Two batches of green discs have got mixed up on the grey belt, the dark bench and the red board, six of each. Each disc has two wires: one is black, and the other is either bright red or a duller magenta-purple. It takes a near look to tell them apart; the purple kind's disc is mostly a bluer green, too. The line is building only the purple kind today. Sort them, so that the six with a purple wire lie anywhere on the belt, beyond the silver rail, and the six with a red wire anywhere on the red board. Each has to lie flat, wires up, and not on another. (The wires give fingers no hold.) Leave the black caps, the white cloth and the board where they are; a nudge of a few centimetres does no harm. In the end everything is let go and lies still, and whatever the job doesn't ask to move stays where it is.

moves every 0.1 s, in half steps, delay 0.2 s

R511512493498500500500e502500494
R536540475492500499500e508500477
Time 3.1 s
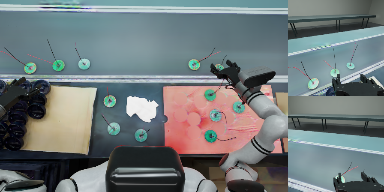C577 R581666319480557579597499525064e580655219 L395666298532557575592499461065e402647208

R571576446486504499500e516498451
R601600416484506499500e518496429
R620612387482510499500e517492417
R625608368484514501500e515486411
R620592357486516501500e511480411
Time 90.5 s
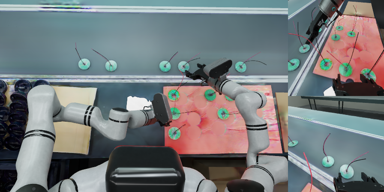C577 R562695325466572561587500549064e597643223 L531693270557581515525500403064e432626268

done
